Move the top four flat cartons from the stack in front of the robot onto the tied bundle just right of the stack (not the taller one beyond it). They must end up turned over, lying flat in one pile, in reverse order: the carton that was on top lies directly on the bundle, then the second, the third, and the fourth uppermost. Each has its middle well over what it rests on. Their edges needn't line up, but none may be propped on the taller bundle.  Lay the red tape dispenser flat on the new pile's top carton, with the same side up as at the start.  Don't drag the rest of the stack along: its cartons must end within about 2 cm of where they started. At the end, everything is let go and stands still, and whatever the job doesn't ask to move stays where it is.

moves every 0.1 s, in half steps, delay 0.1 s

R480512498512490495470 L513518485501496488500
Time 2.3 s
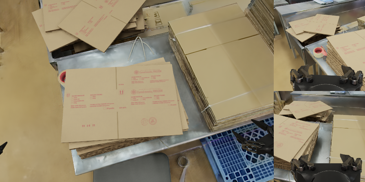C568 R595683289464560571589501545090e599646147 L374680279527558577595500467089e383649139

R457524496521482488470 L523536470500492476500
R429542488531474483479e453514466 L541556458498488458500e547478462
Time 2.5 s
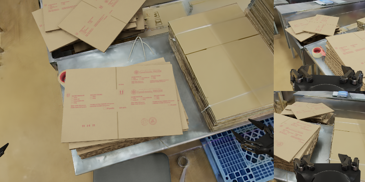C568 R591686289462556573586492551066e597647145 L376684276529556578595492470089e386649137

R411548488542466478494e445526465 L552566455499486448500e547468462
R406558482544468478500 L550582451493486444500
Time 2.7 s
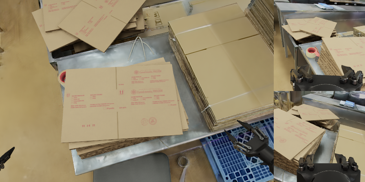C568 R582690289457548576576474560061e592650142 L382690272536549580593474474089e391647133

R406556486546470480500 L553576461491488443500
R404552486546474480500 L554568475491490443500e496490500
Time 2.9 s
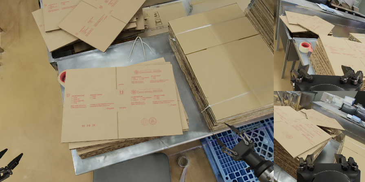C568 R572696287451539578565456562061e586655139 L387697268542543580586454479089e394646132

R409552490548476480500 L555566481489492443500e479484510
R409552490549478482500 L555570485483496443500
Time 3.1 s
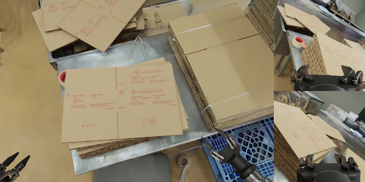C568 R562701286446529579553439559061e578663138 L393703266548536580575436484089e392646132

R411552494551482482500 L556566493483496441500
R411550496553486481500 L557560505483498441500e440510545
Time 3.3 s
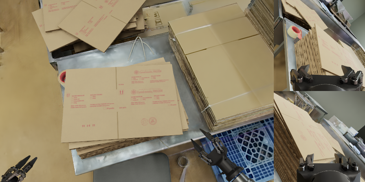C568 R553707284441520578541424551061e571670139 L399710265554530579559420489089e388647135

R414548499553490483500e635438532 L557560509481502441500e423504559
R379564474560478473500e622470542 L560560517477506444500
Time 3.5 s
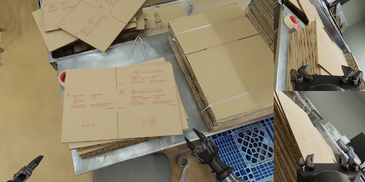C568 R551709288444512582540417539061e573671140 L406715267560522577540409494089e382649141

R350572459572472470500e550536548 L559558529475506444500
R356560456566474476500e520558548 L547540532482506457500e435524580
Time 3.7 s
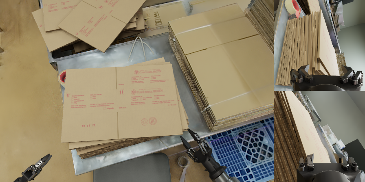C568 R544714287442506581530409528061e579671143 L412721270566515574520402502089e375653148

R370546459559478481500e514560547 L532530525487504471500e438502576
R407528468537482491500e511540535 L517518511491504487500
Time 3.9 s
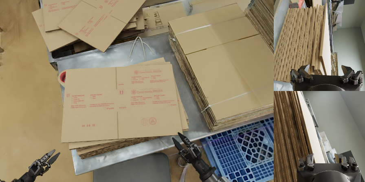C568 R534718284438495578521403510061e580675146 L415723273568510572508401506089e370654155

R457514486512490499500e506520518 L506510499
R494504501 L500502500
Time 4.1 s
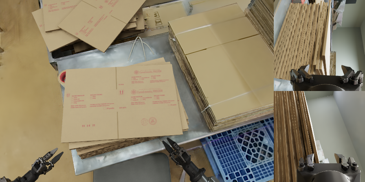C568 R528720282434491575521402506061e581678148 L416724273569511572507401508089e368654157

R500500502
hold
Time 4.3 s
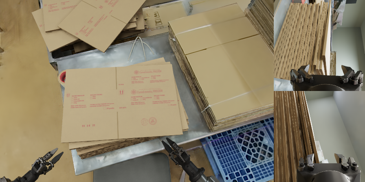C568 R528720282434491575520402506061e581678148 L416724273569511572507401508089e368655158

R500500500
L507500558
L516502615
L527492598e465524577
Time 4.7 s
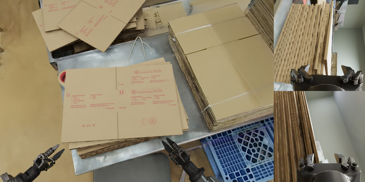C568 R528720282434491575520402506061e581678148 L417725284569511572507401509089e365658164

L533496551e469498557
L537504529
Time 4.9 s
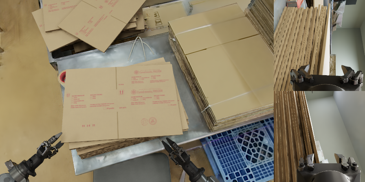C568 R528720282434491575520402506061e581678148 L420725290568511572507401508089e363660170

L535496531
L522488522e486492525
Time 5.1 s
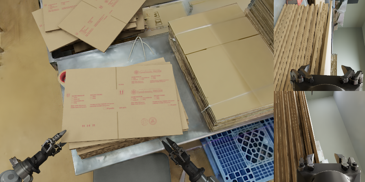C568 R528720282434491575520402506061e581678148 L424725293569512571508401509089e362660173

L511482509502500500500e478470522
L510476501500500504500
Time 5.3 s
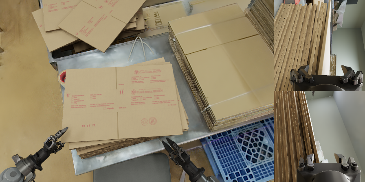C568 R528720282434491575520402506061e581678148 L424724295569511572508401508089e360659174

L512468503
L512446505500502504500
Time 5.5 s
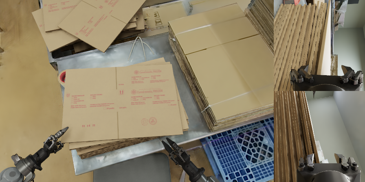C568 R528720282434491575520402506061e581678148 L425722294568514572510401510090e359655175

L513430507501502506500e480438504
L517420509503500506500e489444489
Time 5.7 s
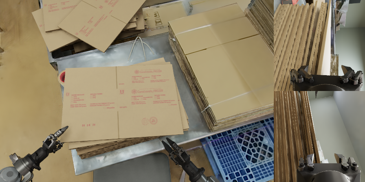C568 R528720282434491575520402506061e581678148 L425717295568516572513401511090e357650175

L520418504501502506500
L520416504501502506500
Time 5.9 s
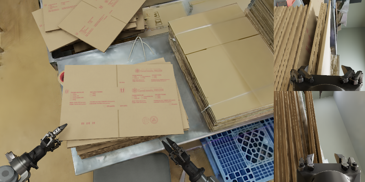C568 R528720282434491575520402506061e581678148 L427710295567520571516402512090e357646172

L519418506503500506500
L518436502
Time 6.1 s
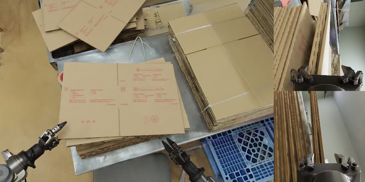C568 R528720282434491575520402506061e581678148 L428703296566522571519403513090e359645169

L516450503504502502500e501480492
L510470501e496482502
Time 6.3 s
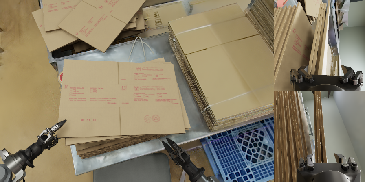C568 R528720282434491575520402506061e581678148 L429699296567522571519403512090e359643167

L506484501
L504490502
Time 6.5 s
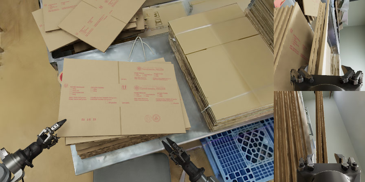C568 R528720282434491575520402506061e581678148 L429698296567522571520403512090e359642167

L502490502
L502490502
L502490502
L502492502
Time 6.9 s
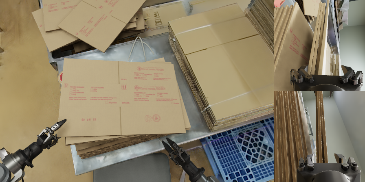C568 R528720282434491575520402506061e581678148 L429698296567522571520403511090e359642167

L502494502
hold
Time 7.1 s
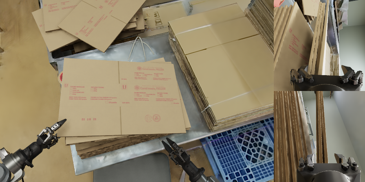C568 R528720282434491575520402506061e581678148 L430697296567522571520403511090e359642167

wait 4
R489502517
R477502534
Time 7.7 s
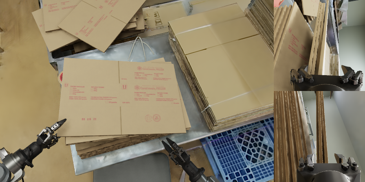C568 R527721283434492575520402507061e581679149 L430697296567521571519403511090e359642167

R460496552e536522543
R449490561e545524552
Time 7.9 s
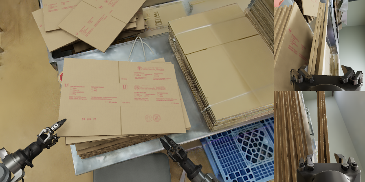C568 R525721289436491576521402506061e583681153 L430697296567521571519403511090e359642167

R439488556502494498500
R443486557
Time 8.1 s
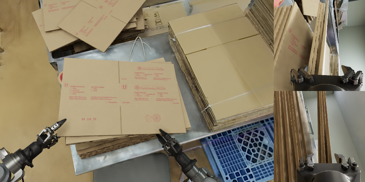C568 R518721294434493575519402507061e585685157 L430697296567521571519403511090e359642167

R454484552
R464486543e495532533
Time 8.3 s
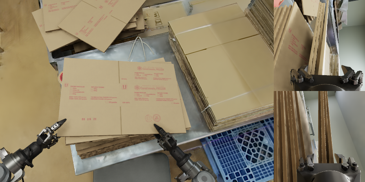C568 R513720299434492575519402507061e584689161 L430697296567521571519403511090e359642167

R476492528500500502495e500520524
R483498516500498500495
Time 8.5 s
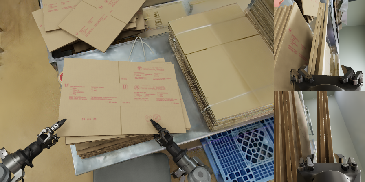C568 R511719303434492575520402506059e583691163 L430697296567521571519403511090e359642167

R493500509500500500460
R498500504500500500460
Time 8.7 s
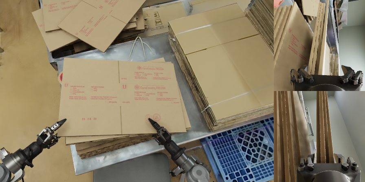C568 R510718304434492575519402506046e583692164 L430697296567521571519403511090e359642167

R500502500500500500460
R500500500500500500466
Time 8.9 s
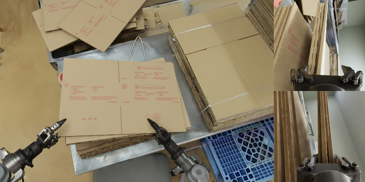C568 R510719303434492575519402507035e583692164 L430697296567521571519402511090e359642167

R500500500500500500466
R500500502500500500466
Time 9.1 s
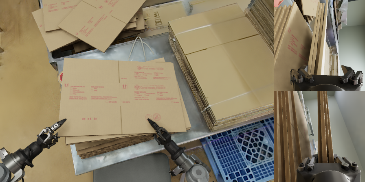C568 R510719304434492575519402507035e583692164 L430697296567521571519402511090e359642166

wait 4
L482500481
L467498463
R508470499502500502490 L447496446
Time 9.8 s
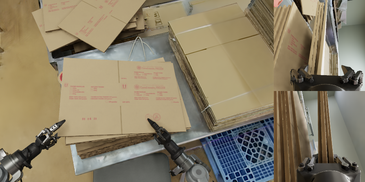C568 R510719304434492574519402507035e583692164 L427696293568521571519402510090e362642162

R516440501505500506490 L438490439e529452445
R555424531505502516490 L407516472502488522460e519444464
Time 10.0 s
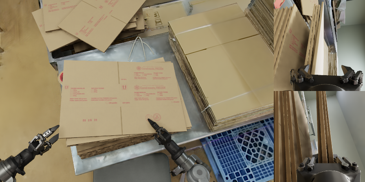C568 R511718303434494575518402508035e585691164 L421693287568519571518402509090e365639157

R590420564508502523490 L384544504506480546460
R616446590506506526490e565504577 L372550529507476556464
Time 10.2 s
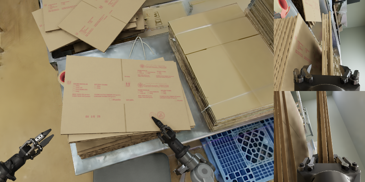C568 R519712308435488575527404508035e588691167 L410697288559527576534406508060e367636154

R621470596502506528490e568502590 L371554539503476560482e498486500
R606460569497508540490 L397556557499480562492e478490528
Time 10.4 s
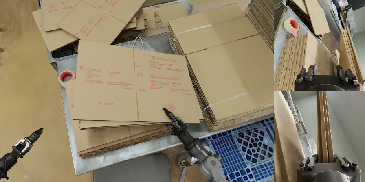C568 R533711318439482577537407508035e593691174 L396702292544537582553416510044e367635154

R594440544491512553490 L424564569493482561500
R599422532485516560490e539468505 L465558585491488557500
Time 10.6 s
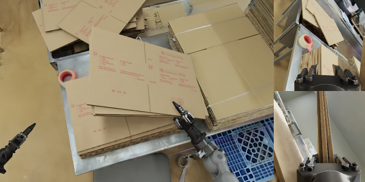C568 R540706322445475579555417512036e597690177 L387709300528547584570431516042e363635159

R605418525485514556490e554448501 L494558593485492556500
R604426517483508554490 L515556599480496550500
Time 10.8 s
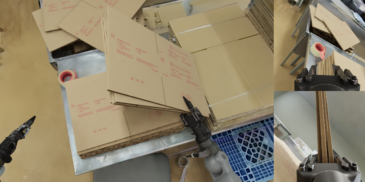C568 R553700325457470585572432512036e601686178 L385715310513556582582448523042e357635172

R595432510483502554490 L521558605476498548500
R610450513484496552490 L520564615472498545500
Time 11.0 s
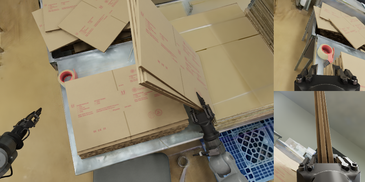C568 R563693326465468588585450516036e607680178 L387720321501565576590465528042e351633193

R622462515488490551490 L519566625470500543500
R638480522490488551490e436566481 L508568636471502537500
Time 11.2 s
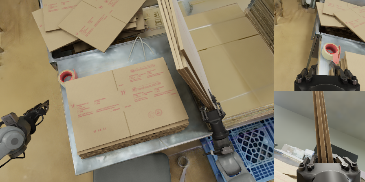C568 R573690328466467588591466522036e607679178 L390726334491572569594482531042e351630219

R663488526489488559490e469546511 L498572643472502529500
R655490529492492551490e495526531 L470572643482498520500
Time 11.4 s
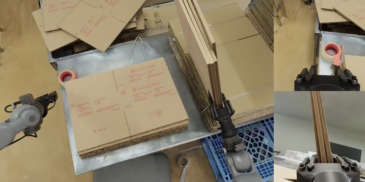C568 R584690330468465588595484528037e604683178 L393734349486578561595494529042e357629241

R627492527495494537490 L455568646493498511500
R562494517499498514514 L443556603497496506500
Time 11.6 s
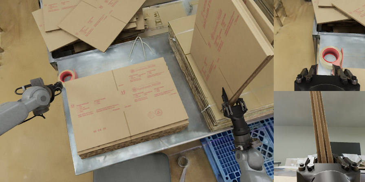C568 R599689333472462588595500531037e604684180 L392740365484579559596498528042e364631255

R510496505500500500511e472532502 L448538569499494506500
R492496501500498498508e467532495 L464522529
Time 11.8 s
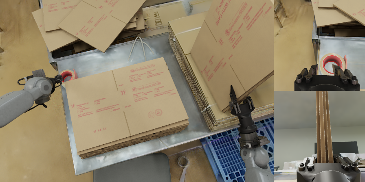C568 R600690334471463588595500531046e603686182 L387743372482579559595499530042e369633261

R504492498 L482510506
R502496500 L490508495
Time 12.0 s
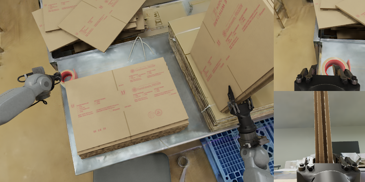C568 R600689333471462588595501531046e601688181 L386744374482579559595500530042e370634263

L492508495
L492508495
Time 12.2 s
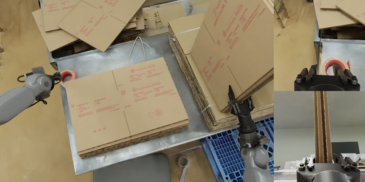C568 R600689334472462588595501531046e601688181 L386744374481579559595500531042e370634263

L491508493
L494506495
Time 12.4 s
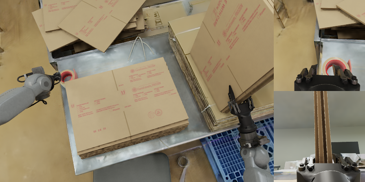C568 R600689334472462588595500531046e601688181 L386744374481579559595500531042e370634263

L496504496
L496504496
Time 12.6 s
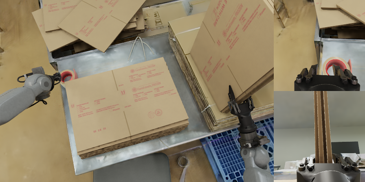C568 R600689334472462588595500531046e601688181 L386744373481579559595500531042e370634263

L496502498
hold
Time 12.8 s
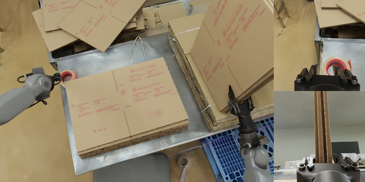C568 R600689334472462588595500531046e601688181 L386745373481579558595500531042e370634263

hold
hold
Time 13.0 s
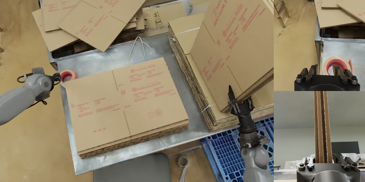C568 R600689334472462588595500531046e601688181 L385745373481579558595500531042e370634263

hold
R500480500
R500458500
R500468498502500500460e483512491
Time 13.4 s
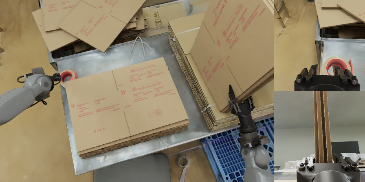C568 R600685334472462588595501531046e601688180 L385745373481579558595500531042e370634263

R500488498502500500460e480520498
R502498498502502502464
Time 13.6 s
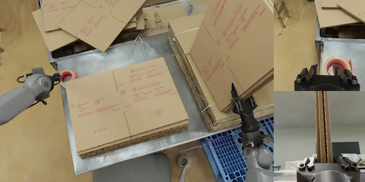C568 R600684333471462588595500531036e600689180 L385745373481579558595500531042e370634263

R502498500500500500464
R502498500500500500464
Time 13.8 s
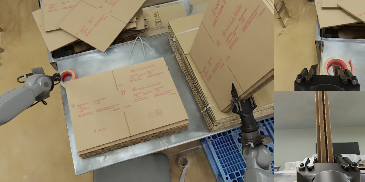C568 R600684333472462588595501531036e599690180 L385745373481579558595500531042e370634263

R523498506497500510490 L499522510492500497500
R543498514494500523490 L498542520484500495500
